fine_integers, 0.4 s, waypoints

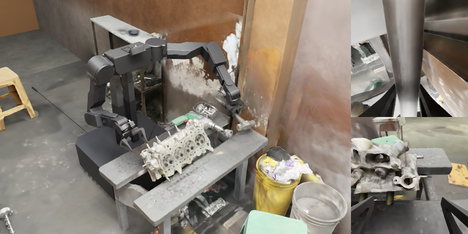R 371 -232 117, 93 -1 -38, -2 -100 -2, 99. L 505 429 88, 6 21 -98, 31 93 22, 31. Camera 1494 -986 1219, -61 56 -56, 67 74 0
37079,-23178,11661,-26033,411,-17459,9935,50497,42927,8822,4886,30540,3344,3084

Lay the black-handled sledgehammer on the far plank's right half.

37079,-23178,11661,-26033,411,-17459,9935,51614,43262,11622,4615,30095,3147,0
